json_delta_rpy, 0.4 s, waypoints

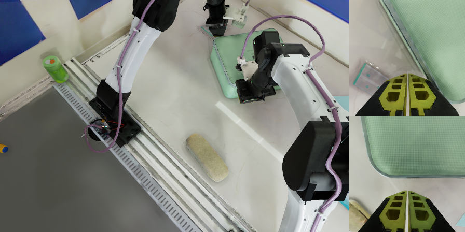R 332 34 67, 7 11 -99, 84 -54 0, 0. L 491 274 60, 12 -29 -95, -88 -47 4, 0. Camera -89 -55 692, 31 30 -90, 71 -70 1

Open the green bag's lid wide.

{"right": {"position": {"x": 5.4, "y": 1.5, "z": 3.1}, "rotation": {"roll": 1.8, "pitch": -1.0, "yaw": 0.5}, "grip": 0.01}}
